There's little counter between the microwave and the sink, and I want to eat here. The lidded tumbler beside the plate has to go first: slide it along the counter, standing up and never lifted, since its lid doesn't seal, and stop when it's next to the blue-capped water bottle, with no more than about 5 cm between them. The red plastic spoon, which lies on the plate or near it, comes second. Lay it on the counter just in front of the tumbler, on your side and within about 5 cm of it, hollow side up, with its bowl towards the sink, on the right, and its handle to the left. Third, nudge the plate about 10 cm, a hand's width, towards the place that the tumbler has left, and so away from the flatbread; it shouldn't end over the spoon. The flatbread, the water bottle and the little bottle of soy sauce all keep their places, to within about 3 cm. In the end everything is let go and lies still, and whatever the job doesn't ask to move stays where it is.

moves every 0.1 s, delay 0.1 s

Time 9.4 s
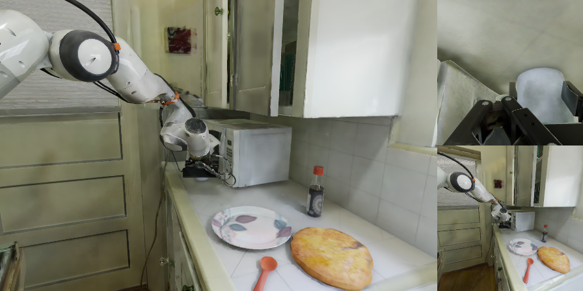C511 R483584507503572569400500504050e415475395

R506472405487502506500
R505473402485503508500
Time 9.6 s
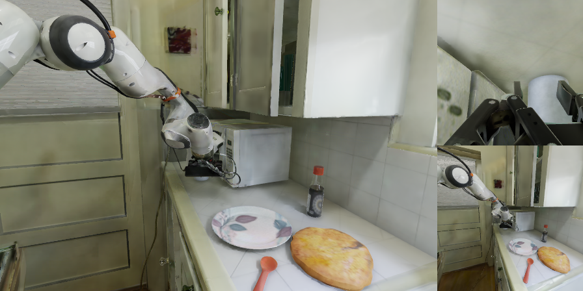C511 R487581497504575566400500507045e414469391

R503475400485504508500
R502479400485504509500
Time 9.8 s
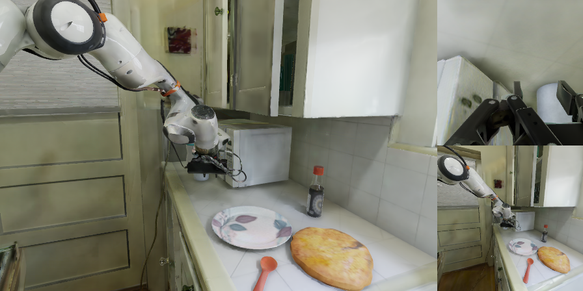C511 R492577484504580560400498510045e412463386

R502483401485504509500
R502489402485505508500
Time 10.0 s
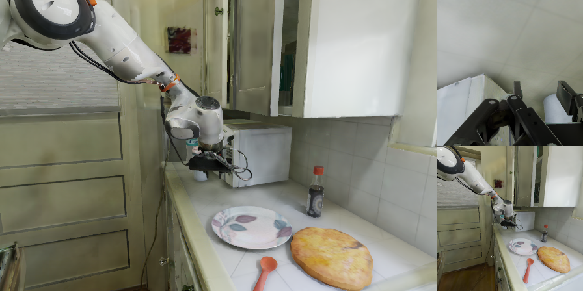C511 R495575471504584554401496513045e411459382

R503493403485505508500
R503496404485506507500
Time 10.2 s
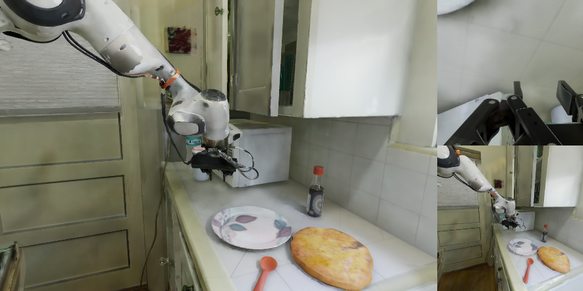C511 R499573457504588548402495517045e410455378

R503497405485506507500
R504497406485506507500
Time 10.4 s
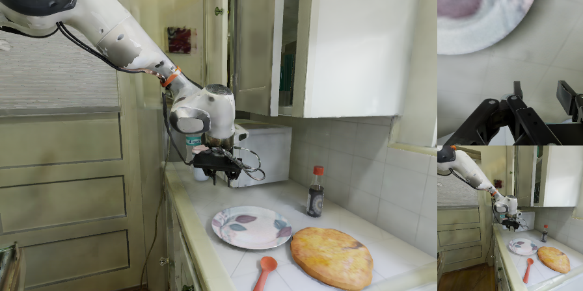C511 R503573444504591541403494522045e409453374

R504496408485506507500
R505498409486507506500
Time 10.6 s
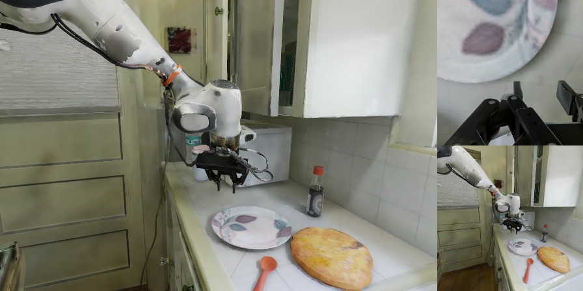C511 R506573430503594534404494526045e409452371

R506500410486507506500
R506505410486507506500
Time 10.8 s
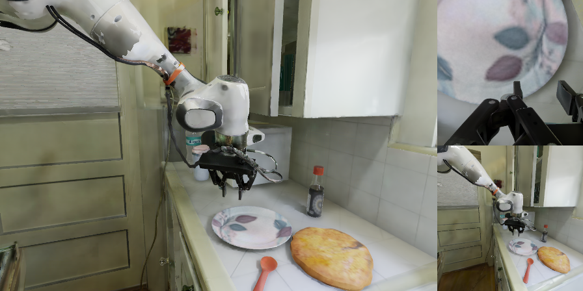C511 R510573417503596527405495530045e410451369

R506509411486507506500
R507513412486507505500
